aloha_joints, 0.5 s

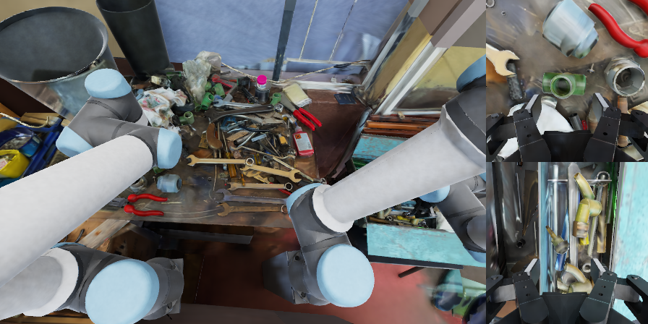R joints -261 -70 131 -150 -90 17, 202 -640 -22, 0 0 -100, -99 13 0, 60. L joints -196 -97 134 -126 -90 133, 385 257 110, 0 1 -100, -51 86 1, 59. Camera 18 1 706, 47 -5 -88, -7 -100 3
[-3.426, -1.700, 2.330, -2.199, -1.567, 2.314, 0.70, -4.548, -1.227, 2.280, -2.626, -1.574, 0.298, 0.70]

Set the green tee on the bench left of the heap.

[-3.429, -1.704, 2.328, -2.197, -1.566, 2.312, 0.70, -4.548, -1.227, 2.280, -2.626, -1.574, 0.298, 0.70]
